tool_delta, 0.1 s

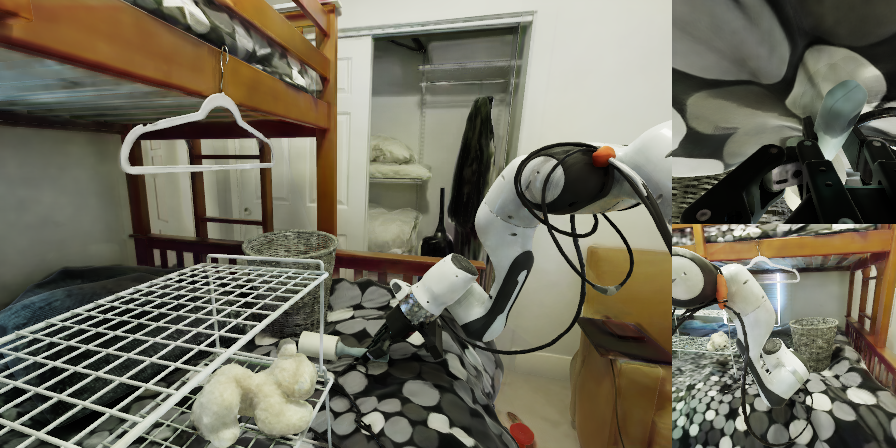R 85 502 753, -59 79 19, -30 1 -95, 25. Camera 628, 0 21 98, 100 -1 0

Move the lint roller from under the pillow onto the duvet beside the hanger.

R499500499499499501517
